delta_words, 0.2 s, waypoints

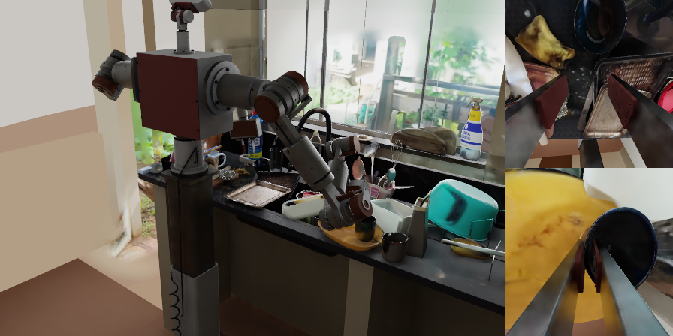R 396 788 1602, 39 92 1, 72 -30 -63, 7. L -17 724 2230, 17 98 -7, 90 -18 -39, 42. Base. Camera 867, 0 34 94, 100 0 0

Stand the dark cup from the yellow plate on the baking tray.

R tipaway 0 close 7 L right 0 tipaway 0 B500500500
